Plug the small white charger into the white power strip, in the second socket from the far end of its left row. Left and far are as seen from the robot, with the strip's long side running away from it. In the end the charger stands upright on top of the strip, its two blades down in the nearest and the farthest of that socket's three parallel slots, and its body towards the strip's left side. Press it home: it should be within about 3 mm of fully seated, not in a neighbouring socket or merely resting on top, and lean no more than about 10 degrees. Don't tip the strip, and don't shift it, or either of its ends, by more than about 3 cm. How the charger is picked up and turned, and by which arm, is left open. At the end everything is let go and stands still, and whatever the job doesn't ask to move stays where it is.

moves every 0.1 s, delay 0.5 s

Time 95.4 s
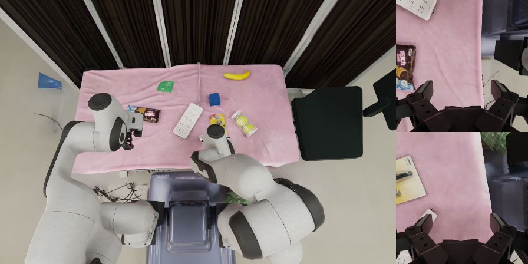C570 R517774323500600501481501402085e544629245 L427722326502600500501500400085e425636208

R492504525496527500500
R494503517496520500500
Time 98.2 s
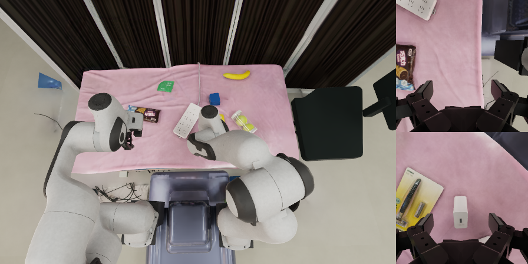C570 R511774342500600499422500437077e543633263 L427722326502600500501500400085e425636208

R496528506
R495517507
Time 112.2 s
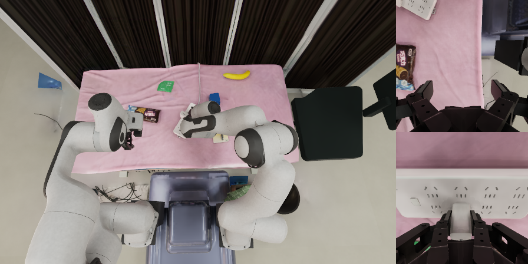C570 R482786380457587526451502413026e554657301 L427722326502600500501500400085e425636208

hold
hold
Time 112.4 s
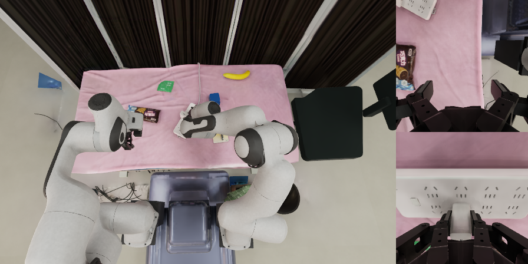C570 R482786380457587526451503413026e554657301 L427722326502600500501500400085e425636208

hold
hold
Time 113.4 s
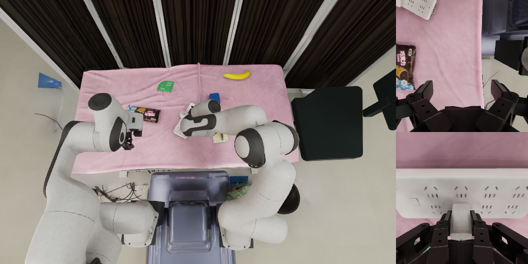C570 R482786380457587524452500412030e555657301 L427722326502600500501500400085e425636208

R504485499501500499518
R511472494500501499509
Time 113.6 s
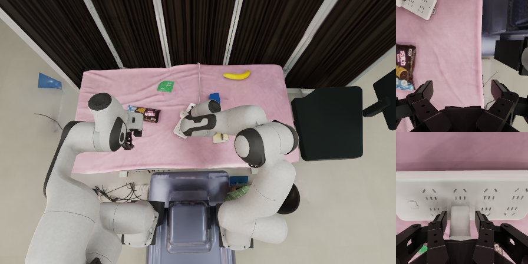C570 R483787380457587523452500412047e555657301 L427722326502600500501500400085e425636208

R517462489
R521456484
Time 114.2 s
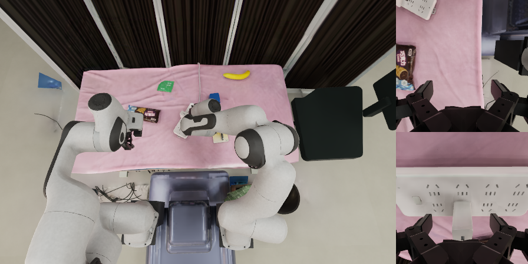C570 R483784381457587524452500412085e555655299 L427722326502600500501500400085e425636208

R507495487
R504499489
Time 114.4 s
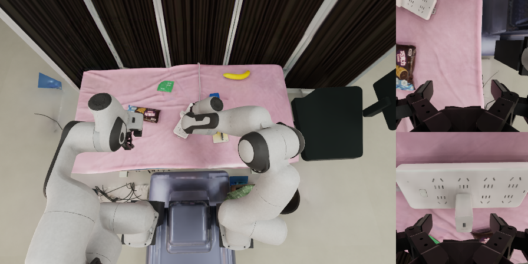C570 R485777381456587524451500413085e557652295 L427722326502600500501500400085e425636208

R503500491
R504499492
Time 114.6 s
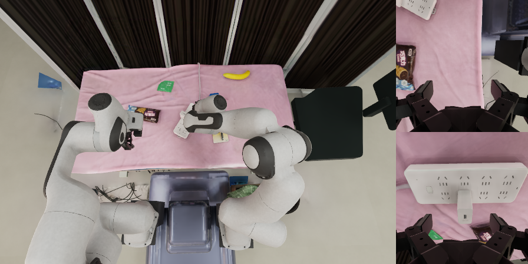C570 R488772379457587525451500413085e558648291 L427722326502600500501500400085e425636208

R504498493
R504498494
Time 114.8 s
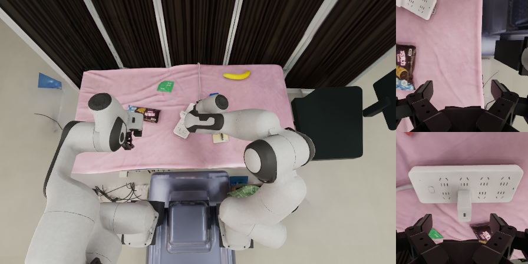C570 R489770378457587525451500413085e559646289 L427722326502600500501500400085e425636208

R503498495
R502499497
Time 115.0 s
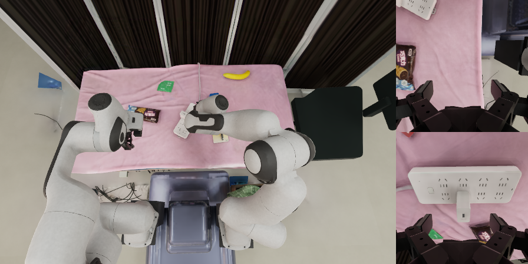C570 R489770378457587524451500413085e559646288 L427722326502600500501500400085e425636208

hold
hold
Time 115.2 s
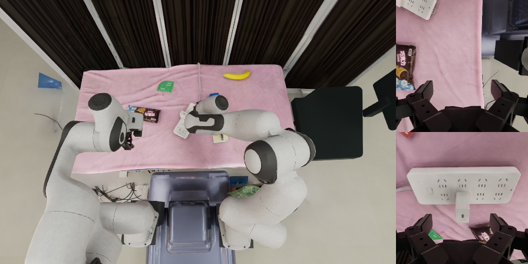C570 R489770377457587524451500413085e559646288 L427722326502600500501500400085e425636208

hold
hold
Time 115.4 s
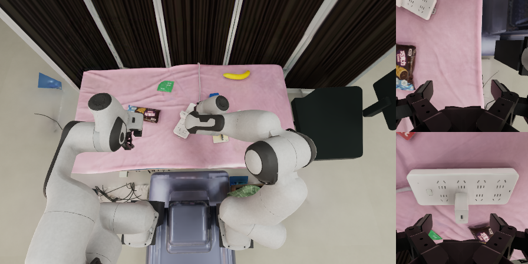C570 R490770376458587524451500413085e559645287 L427722326502600500501500400085e425636208

hold
hold
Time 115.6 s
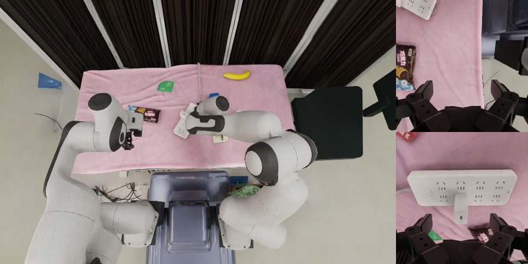C570 R490770376458588524451500413085e559645287 L427722326502600500501500400085e425636208

hold
hold
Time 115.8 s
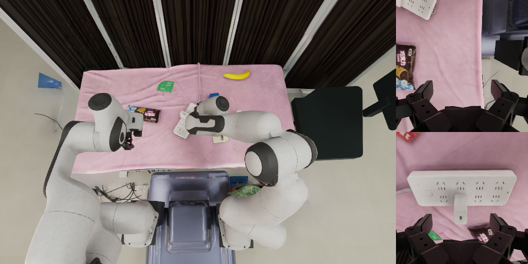C570 R490770375458588524451501413085e559644287 L427722326502600500501500400085e425636208

hold
hold
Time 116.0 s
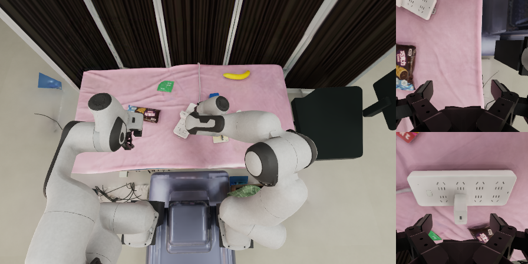C570 R490770375458588524451501413085e559644287 L427722326502600500501500400085e425636208

hold
hold
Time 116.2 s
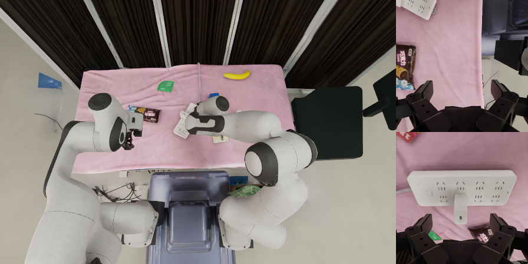C570 R490770375458588524451501413085e559644287 L427722326502600500501500400085e425636208

hold
hold
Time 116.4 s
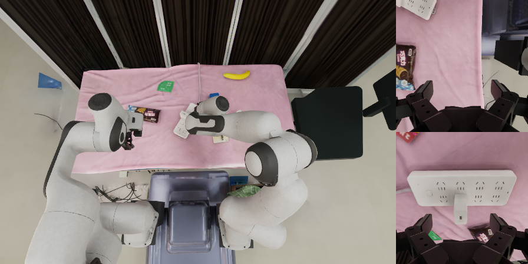C570 R490770375458588524451501413085e559644287 L427722326502600500501500400085e425636208

hold
hold
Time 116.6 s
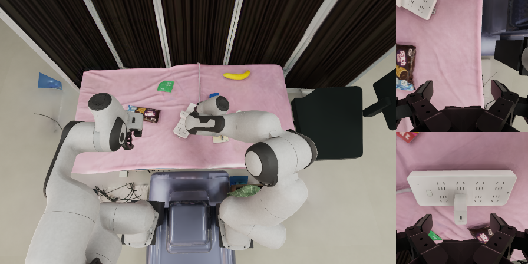C570 R490770375458588524451501413085e559644287 L427722326502600500501500400085e425636208

done
